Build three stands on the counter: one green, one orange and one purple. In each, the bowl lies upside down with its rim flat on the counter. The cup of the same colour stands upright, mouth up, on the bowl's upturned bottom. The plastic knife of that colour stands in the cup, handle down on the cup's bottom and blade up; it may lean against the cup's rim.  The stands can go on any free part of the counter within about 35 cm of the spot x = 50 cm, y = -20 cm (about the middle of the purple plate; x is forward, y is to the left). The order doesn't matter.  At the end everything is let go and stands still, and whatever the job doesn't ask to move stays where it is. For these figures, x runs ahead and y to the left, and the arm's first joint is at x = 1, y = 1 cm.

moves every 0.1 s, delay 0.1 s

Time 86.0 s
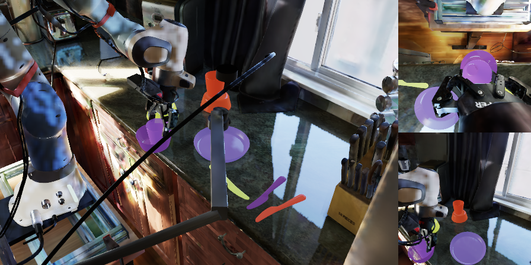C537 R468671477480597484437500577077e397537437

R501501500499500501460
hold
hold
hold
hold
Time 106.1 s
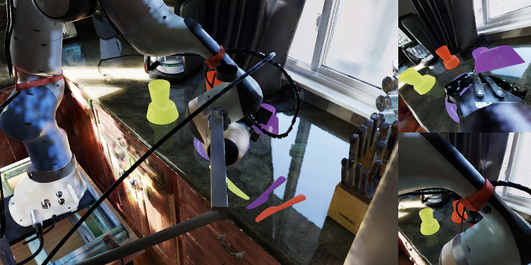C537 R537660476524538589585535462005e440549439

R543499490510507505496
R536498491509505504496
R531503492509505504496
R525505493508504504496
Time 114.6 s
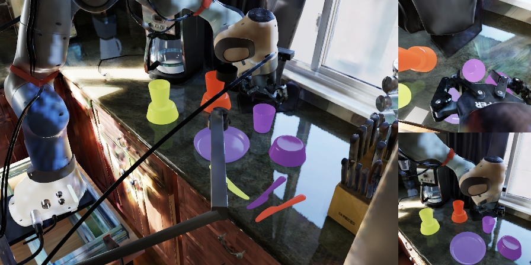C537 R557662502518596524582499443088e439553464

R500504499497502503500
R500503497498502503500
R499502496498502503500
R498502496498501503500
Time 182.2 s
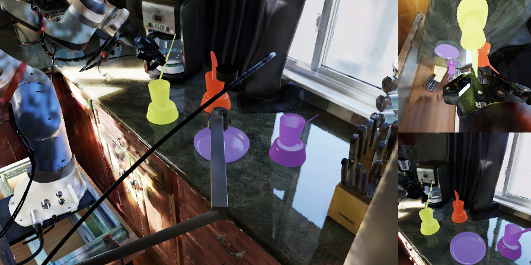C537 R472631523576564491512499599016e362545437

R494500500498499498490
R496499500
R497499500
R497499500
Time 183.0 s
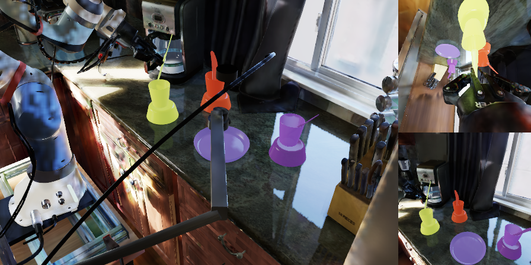C537 R470631523578562490512500599016e360546437

hold
hold
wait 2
R499513500
R498524500
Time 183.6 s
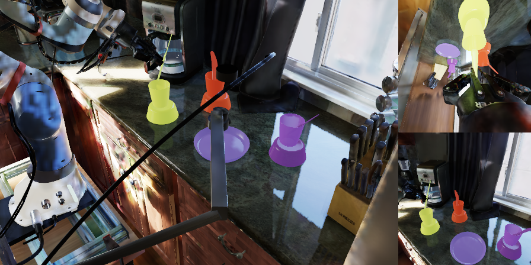C537 R470631523578562490512501599016e360546437

R498535501
R499542503501499500490
R501545505
R501546506503499501490
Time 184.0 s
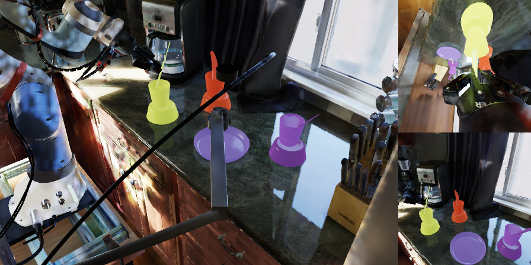C537 R468639521579561489511503599016e360546440

R501540506503499502490
R501534507504499502490
R502523508504499502490
R502514508504499502490
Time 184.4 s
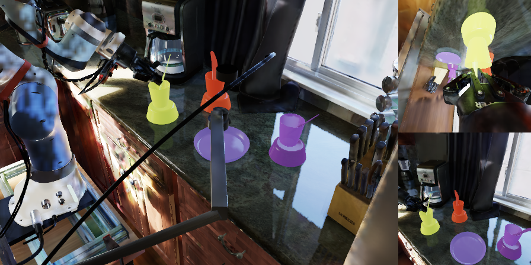C537 R468649520579561489511504599016e362545446

R501508508503499502514
R501505509503499502513
R501505509503499501513
R501505509503499501500
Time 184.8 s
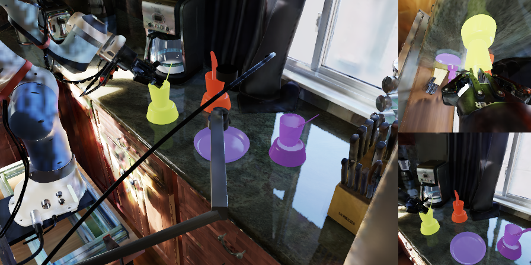C537 R469651521578561489511503599027e363545448

R501504508503500501500
R501503506
R501501505
R500500503
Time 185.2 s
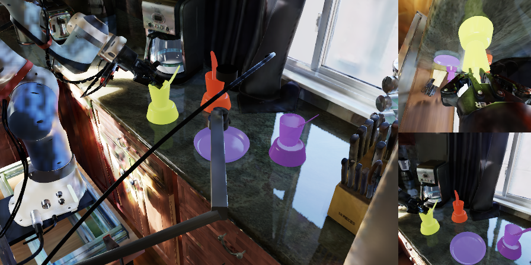C537 R469652522578562491511501599029e364544449

hold
hold
hold
R492491499
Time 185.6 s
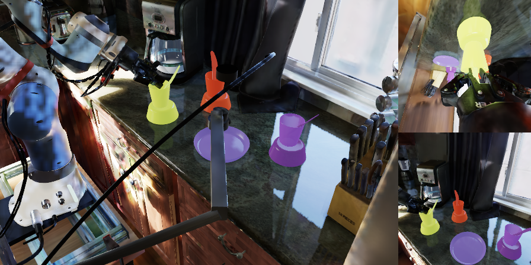C537 R469652523578562491511500599029e365544449

R485484500
R471465501
R461447501
R462438499498500499540
R467438497499499499540
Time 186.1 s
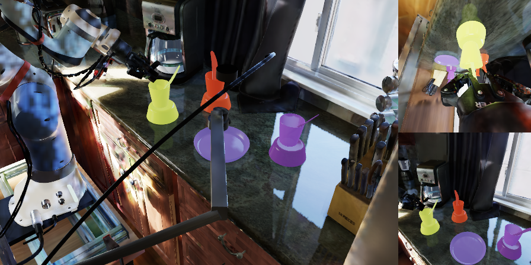C537 R462645525577563492511500599030e362545442

R473444494498499500540
R477449492498500501540
R483466491498501502538
R488480492498501502529
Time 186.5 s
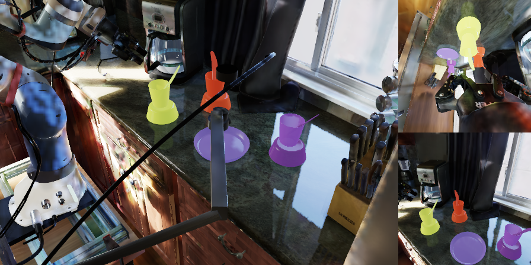C537 R454628527579561493510499600065e357548429

R493493491498501503519
R495499491497501503510
R495501491497501504500
R495501491497500504500
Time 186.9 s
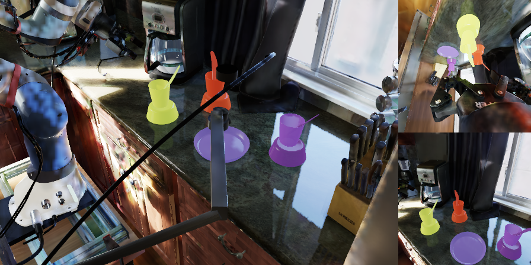C537 R453625527580560493510499599088e356549427

R496500494498500503500
R497499496
R498499497
R499499498
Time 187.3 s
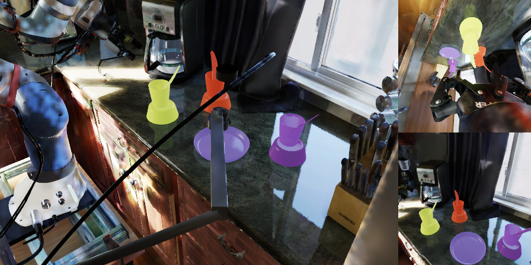C537 R452625525578562491510501599088e356549426

hold
hold
hold
hold
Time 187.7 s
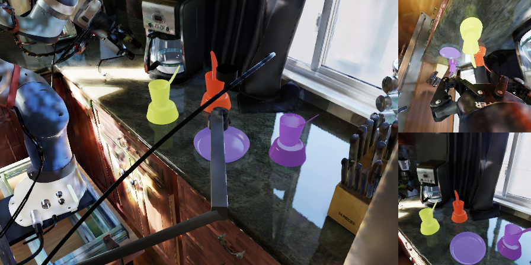C537 R452625525578562491510501599088e356550425

hold
hold
hold
hold
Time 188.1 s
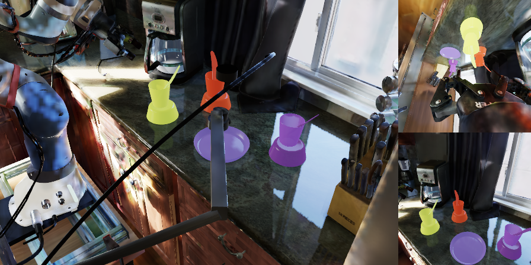C537 R452625525578562491510501599088e356550425

hold
hold
hold
hold
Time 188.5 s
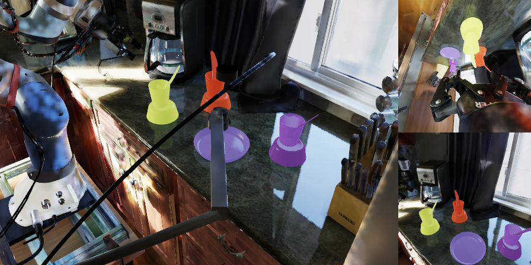C537 R452625524578562491510501599088e356550425

hold
hold
hold
hold
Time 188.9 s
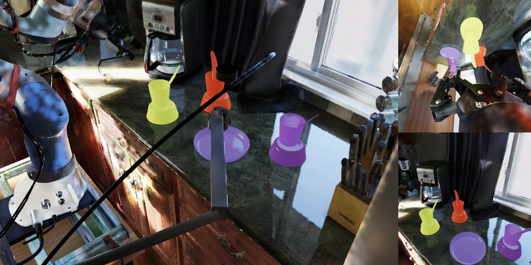C537 R452625524578562491510501599088e355550425

done
